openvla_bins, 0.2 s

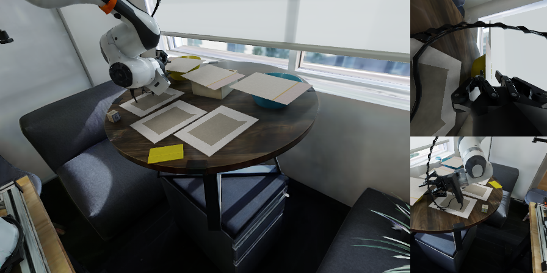R -156 -292 923, 23 -35 91, 7 -93 -37, 42. Camera 382, -11 -79 -60

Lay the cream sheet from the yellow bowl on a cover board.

127 125 125 128 128 128 121
